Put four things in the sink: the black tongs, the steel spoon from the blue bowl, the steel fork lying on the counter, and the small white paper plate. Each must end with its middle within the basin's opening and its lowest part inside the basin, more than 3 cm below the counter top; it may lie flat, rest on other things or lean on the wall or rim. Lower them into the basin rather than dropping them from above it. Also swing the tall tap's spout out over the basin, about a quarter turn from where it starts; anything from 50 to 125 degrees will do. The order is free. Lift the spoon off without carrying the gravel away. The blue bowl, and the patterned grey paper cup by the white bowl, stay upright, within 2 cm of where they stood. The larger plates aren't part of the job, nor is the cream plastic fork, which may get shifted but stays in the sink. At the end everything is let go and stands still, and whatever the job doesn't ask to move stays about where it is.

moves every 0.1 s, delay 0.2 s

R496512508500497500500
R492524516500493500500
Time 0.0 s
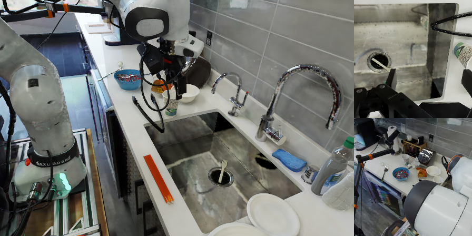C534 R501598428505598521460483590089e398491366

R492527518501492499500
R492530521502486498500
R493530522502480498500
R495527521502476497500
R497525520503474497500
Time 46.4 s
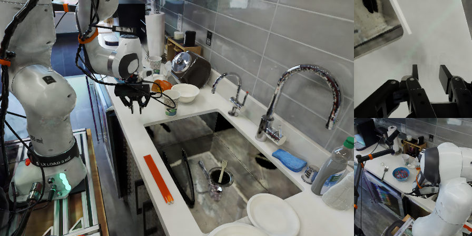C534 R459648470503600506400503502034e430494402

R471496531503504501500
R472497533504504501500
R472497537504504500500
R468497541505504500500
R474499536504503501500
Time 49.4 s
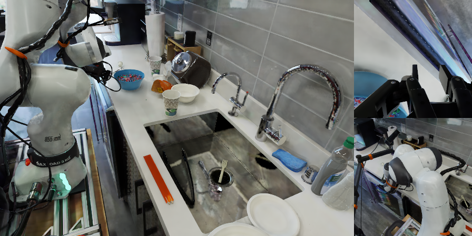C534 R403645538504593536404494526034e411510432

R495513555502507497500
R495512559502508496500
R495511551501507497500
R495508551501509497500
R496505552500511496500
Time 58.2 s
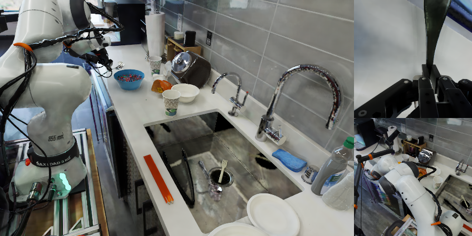C534 R402647584523591534417500556009e400543453

R499500503
R499500503
R499500503
R500500503
R500500503
R500500503
R500500503
R500500503
R501500502
R501500502
R501500502
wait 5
R504493500505500500491
R507484500510500500491
R514477494516501499491
R520473483520503498491
R525470467520505497491
R526471454519507497491
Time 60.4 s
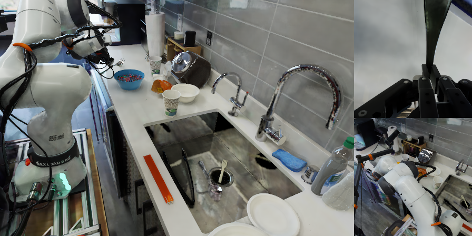C534 R405642589525583550416493554009e396541451

R520478453513507498491
R518483446508510499491
R518487443504512499491
R521488440503514499491
R518492449502511500491
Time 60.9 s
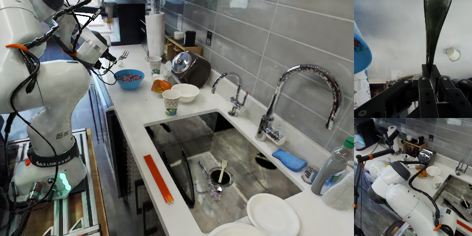C534 R413632579535569564420486559009e382534442

R518496447500513500491
R519499445498515501491
R521499441497517501491
R518501449496515501491
R517502446495516502491
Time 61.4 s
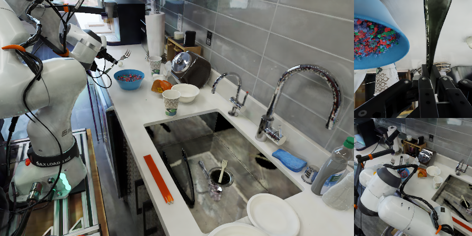C534 R418628565546565560429487569009e369531433

R518502442493518502491
R519502438493520503491
R518502434492521504491
R517503432491521505491
R516505433491520505491
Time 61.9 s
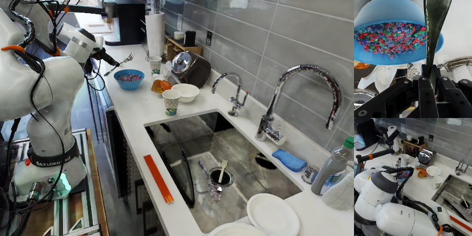C534 R424626551558565549443490582009e364527425

R516506433491520506491
R516507432490520507491
R515508434491519508491
R515509434491519509491
R515510433491520509491
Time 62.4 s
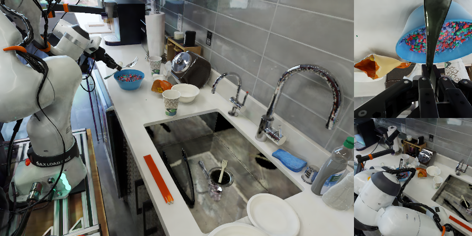C534 R431625534566569530463495593009e365520418

R514511434491519509491
R513512435491519510491
R513513435492519511491
R513513435492519511491
R513513435493518512491
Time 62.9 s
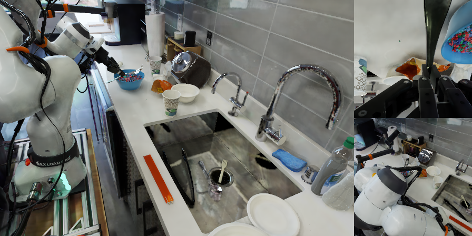C534 R438625517567574511485499599009e369513414

R513514436493518512491
R513515436493518513491
R507514447494514511491
R507515449495513511491
R509516448496514511491
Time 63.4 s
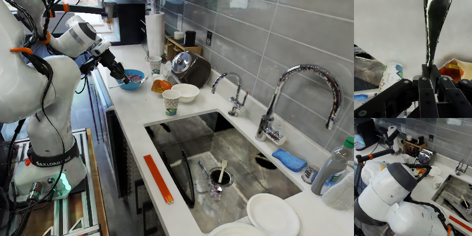C534 R447627500561579495505503600009e375508412

R513517444496515512491
R509515452496513511491
R510515452497513512491
R512516452498513512491
R516517449498514512491
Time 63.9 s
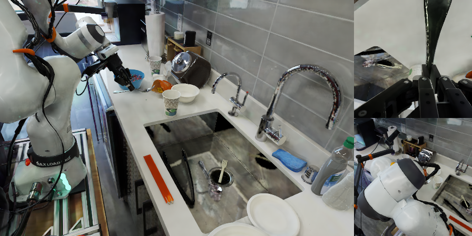C534 R455630487555582486518505598009e381504411

R511517457498511511491
R513517460499510511491
R515517461500509511491
R520518459501509511491
R514517465501507511491
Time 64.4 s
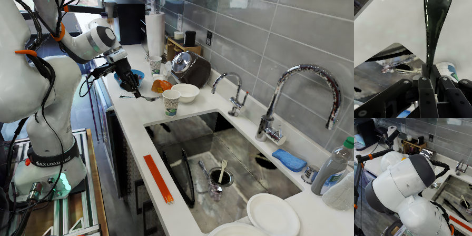C534 R464631474547585478531507595009e388500410

R516517465501506511491
R518516465502506510491
R523516463502506510491
R516516469502504509491
R518516469502504508491
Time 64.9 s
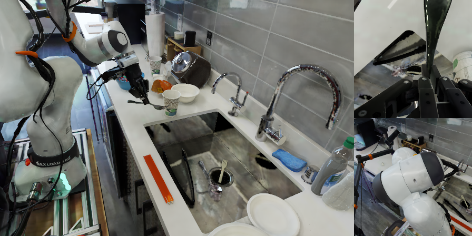C534 R475633464541588476541506591009e394498410

R520515470502503508491
R525515467502504507491
R519514472502503507491
R520514473502502507491
R522514473502502506491
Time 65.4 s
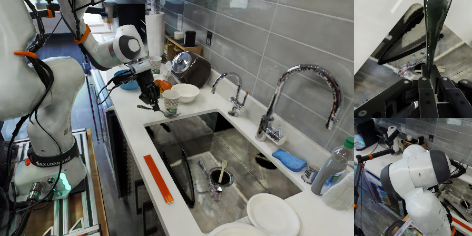C534 R488635454536590476547505588009e401497412

R526515471503502506491
R519514476502501506491
R519515477502501505491
R521516478503502505491
R526516477503502505491
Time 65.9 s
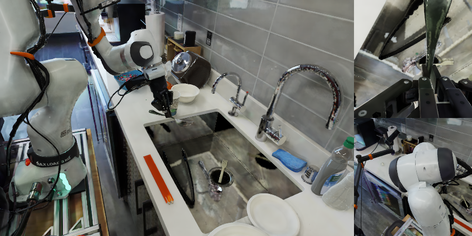C534 R500637445534591476551503586009e408497414

R521514481502501504491
R524513482502502504491
R525514483503503503491
R530516481503504503491
R524514483502503502491
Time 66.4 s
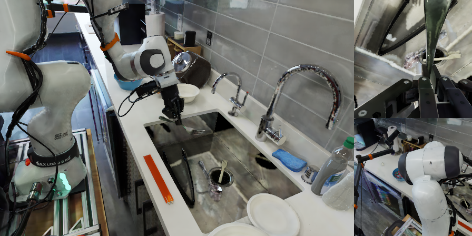C534 R511640438532592477555501583009e418499417

R526518482501504502491
R526522482500505501491
R530526480500507501491
R524523483499505501491
R523529483499506501491
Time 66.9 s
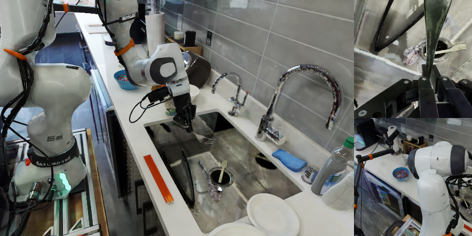C534 R523644431530593478562499579009e428502421

R522534485499507501491
R523540485500509501491
R518535487499507501491
R515540488499506501491
R512544491499506501491
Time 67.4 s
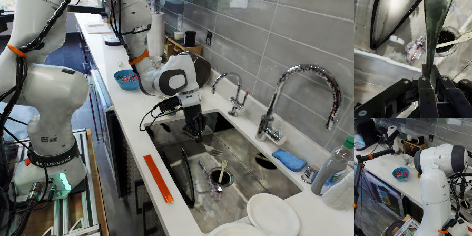C534 R533654425529592474570499572009e438510427

R511550492499507501491
R508543493500506501491
R507546494500506501491
R504549495500506501491
R503552497501506501491
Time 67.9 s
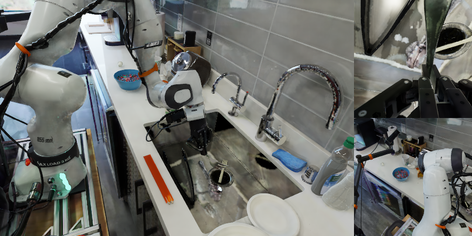C534 R538667421527592471574500567009e447522434

R502544498501505501491
R500541498501504501491
R499537499501503501491
R498534500502503502491
R497531500502503502491
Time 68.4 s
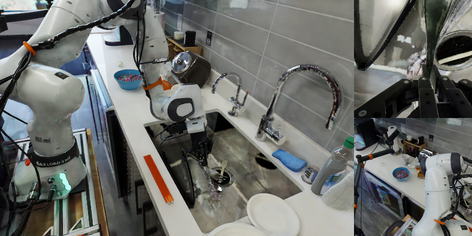C534 R540681420526591469577500564009e453533438

R497525500502503502491
R496521500502503501491
R495518500502502501491
R494517500502502501491
R493518500502502502491
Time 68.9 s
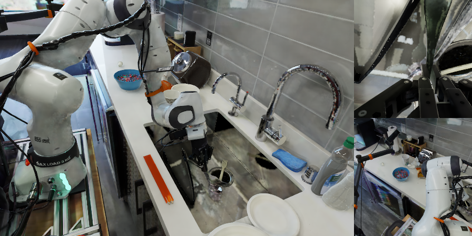C534 R540688420526591468577500564009e456539440

R494516500502503502491
R494515500502503502491
R494515500503502502491
R493513500503502502525
R493511499503502502525
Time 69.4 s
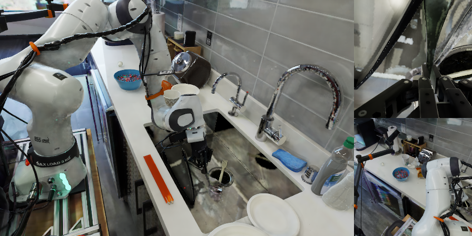C534 R541691420526591468577500564009e457542441

R493508499502502502525
R493507500502502502516
R492507500502502502507
R492507500502502502500
R492507499502502502500
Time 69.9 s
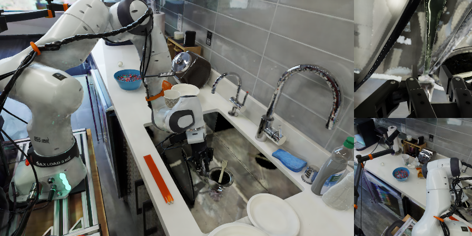C534 R541692420526591468577500564035e458543440

R495504499
R497502499
hold
hold
R499498501
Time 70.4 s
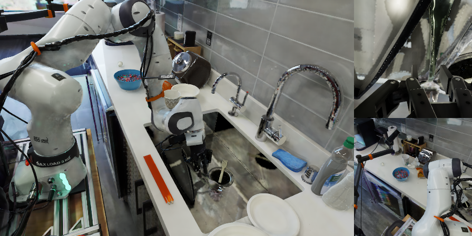C534 R539694420524592469579500562035e459543440

R499498501
R499498500
R499498500
R499498500
R499498500
R499498500
R499498500
R499498500
R499498500
hold
hold
hold
R498500499
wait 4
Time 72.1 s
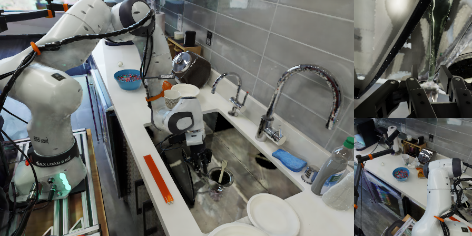C534 R539694420524592470578500562035e458541439

hold
R499480502
R497460503
R497437503499499501511
R494423502499498503511
R493416499498496505509
R493415496498494507500
R498422486495489511500
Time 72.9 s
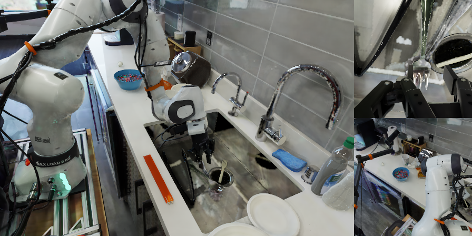C534 R540675422526592470577500564046e452529436

R503431479494485513500
R510446473492482514500
R514458469490480514500
R517469468489480513500
R522475467487479512500
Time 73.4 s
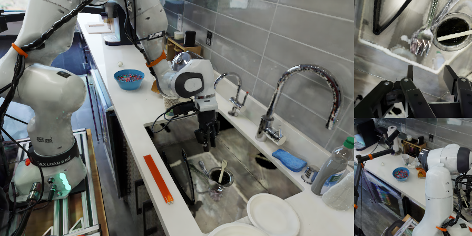C534 R541651416517593468562515577046e446512425

R526479467486479511500
R528481467484479510500
R530483466483479509500
R531485466483479508500
R533488465482479508500
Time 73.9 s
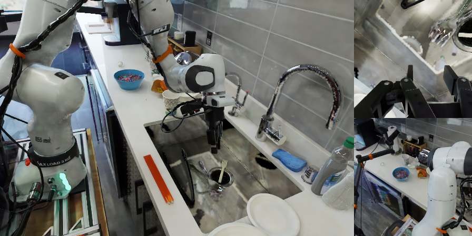C534 R545645405513590459535534587046e449509419

R534491463481479507500
R536495462479479506500
R537497462478479506500
R539498462478479505500
R540498463478479505500
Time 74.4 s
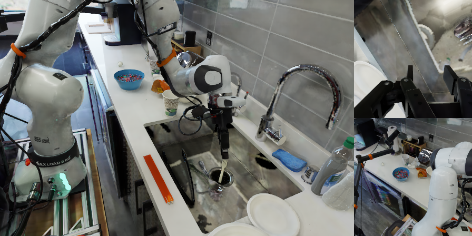C534 R551642393516584448506551586046e452511419

R542499462478479504500
R543500464479479502500
R538500473483484500500
R535503477487488499500
R533504481489490499500
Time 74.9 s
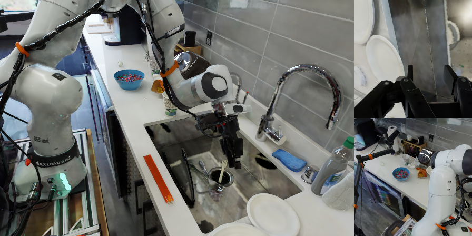C534 R558643381522574436482568572046e456517423

R532504482491491498500
R531503482492492498500
R529502484493493497500
R527501487493493497500
R526501488494494497500
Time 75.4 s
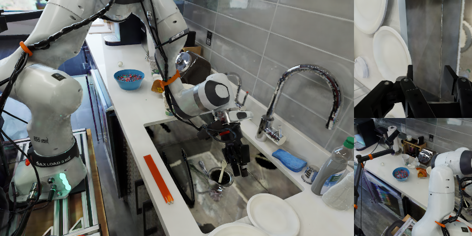C534 R562646375526570433476572565046e458522426

R526501489494494498500
R526501489494494498500
R525500491494495497500
R523499493495495497500
R522499496496496497500
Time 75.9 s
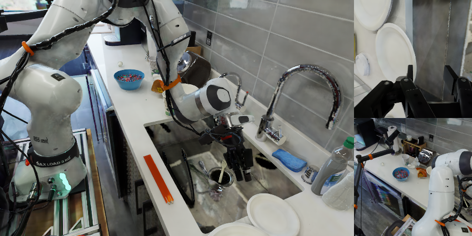C534 R564647372528568432473574562046e460524427

R521498497496496497500
R520497497497497497500
R520497497497497497500
R517498497497498497500
R512500497498499498500
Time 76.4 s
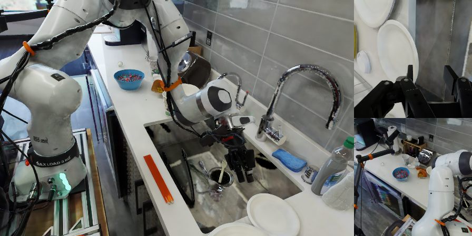C534 R566646372530566431472575560046e461526428

R506501499
R502501500
hold
R498500502
R498499502
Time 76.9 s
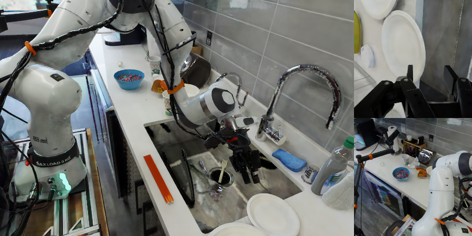C534 R570647371532564430473577558046e463528428

R498499501
R498499501
R498499501
R498499501
R498499501
R498499501
R498499501
R498499501
R497500501
R497500501
R497500501
R497500500
R497500499
R497501499
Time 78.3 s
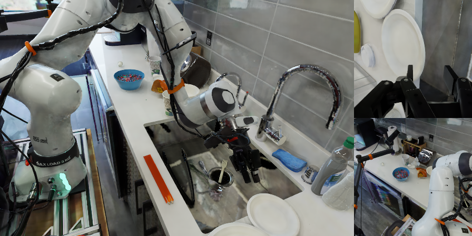C534 R570646371532564430473577558046e462528428

R497501499
hold
hold
hold
hold
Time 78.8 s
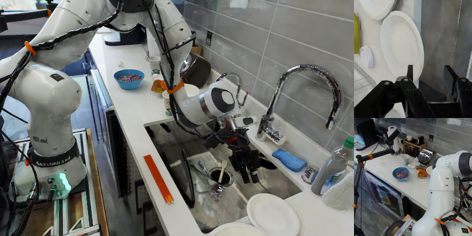C534 R569647371532565430473576559046e463528427

hold
R504506490
R508512480
R511518474
R515523472
R517523477
R519520484499497499500
R518516491498497498500
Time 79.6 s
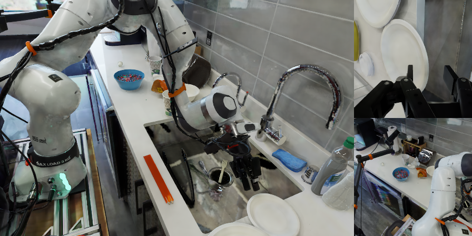C534 R569650364529566430474575560046e466530426

R517513495498497498500
R516510498498497498500
R515509498499497498500
R514508498499497498460
R513507498499498498460
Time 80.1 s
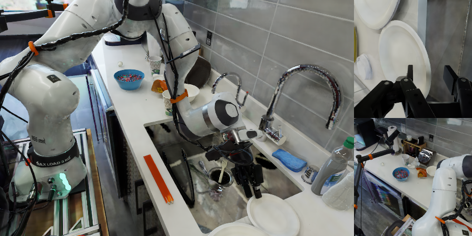C534 R571653362530565430473576559046e468533425

R513506498499498498460
R513506498499498498467
R511506497499498499477
R508505497499499499486
R504503498500500499493
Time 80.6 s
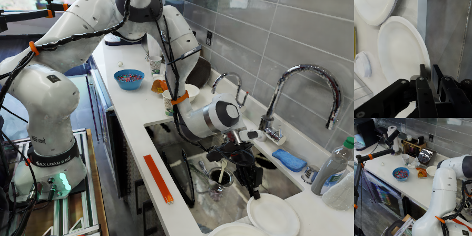C534 R573654361531565430473576559007e469534426

R502503499500500499494
R500503500500500500494
R500503500
R499503500
R499503500
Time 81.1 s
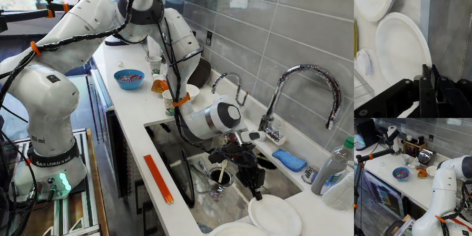C534 R574654361532564430473577558007e469535426

R499503500
R499496501
R498490503
R495479508
R492468513
R491470513
R488475510
R484483505
R482487501500502503494
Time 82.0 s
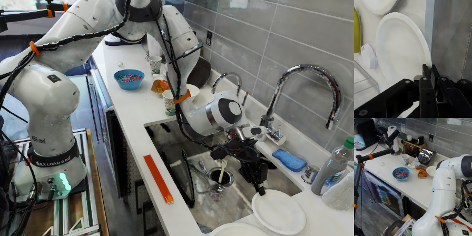C534 R577649364535563431474577558007e468534426

R482489500500502503494
R482489501500501503494
R485489502500501503494
R489491503
R494494503
